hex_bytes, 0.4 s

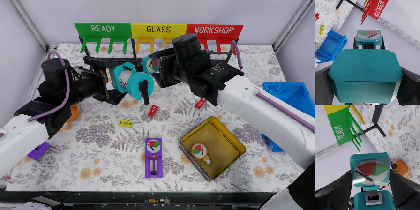R -4 463 413, -38 56 74, 15 83 -55, 56. L -96 451 361, 63 32 71, -11 -86 49, 82. Camera 708, 0 87 50, 100 -1 0

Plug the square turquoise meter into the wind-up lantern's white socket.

8747E3823800800800D6E800800800800800800969
